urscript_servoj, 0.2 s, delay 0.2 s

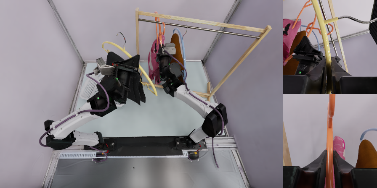R joints 38 89 77 40 31 -16, 430 -88 467, 91 6 40, 6 -100 1, 10. L joints -65 73 90 0 -56 -62, 251 45 553, 98 -14 17, -20 -21 96, 6. Camera -166 25 958, 51 0 -86, -1 -100 0
servoj([0.6593, 1.5596, 1.3438, 0.7032, 0.5479, -0.2799]) # right
rq_move(224) # right
servoj([-1.1273, 1.2722, 1.5744, -0.0057, -0.9741, -1.0804]) # left
rq_move(237) # left

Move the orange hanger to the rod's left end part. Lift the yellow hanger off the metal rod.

servoj([0.6230, 1.6199, 1.3933, 0.7221, 0.5080, -0.2610]) # right
rq_move(255) # right
rq_move(255) # left
